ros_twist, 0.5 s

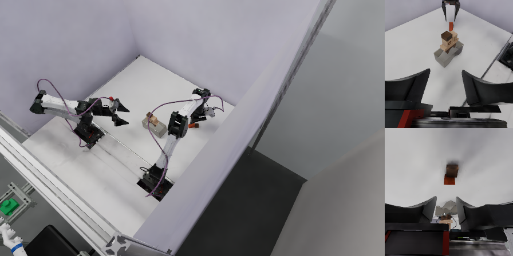R 445 -217 75, -7 8 -99, -71 -71 -1, 54. L 180 89 156, 65 -71 -26, -73 -68 1, 90. Camera -210 -711 1301, 42 31 -85, 59 -81 0

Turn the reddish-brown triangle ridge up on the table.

right_twist: {linear: {x: -0.002, y: 0.001, z: 0.001}, angular: {x: 0.00, y: -0.01, z: 0.01}}
right_gripper: {position: 0.054}
left_twist: {linear: {x: 0.000, y: 0.000, z: 0.000}, angular: {x: 0.00, y: 0.00, z: 0.00}}
left_gripper: {position: 0.091}
